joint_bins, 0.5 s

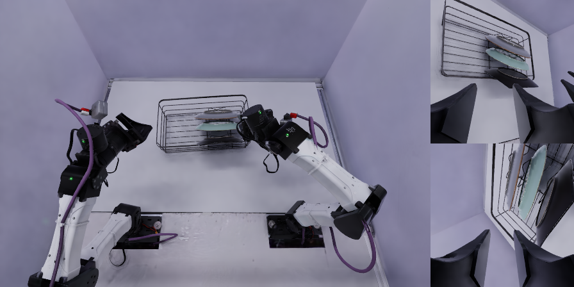R joints 44 72 77 -51 29 111, 291 -101 291, 78 6 -62, -61 -16 -78, 29. L joints -11 40 62 -41 5 -40, 232 225 329, 90 -28 -34, 0 -77 64, 45. Camera -177 -7 962, 49 0 -87, 0 -100 0

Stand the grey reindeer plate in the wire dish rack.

128 128 128 128 128 128 83 128 128 128 128 128 128 127
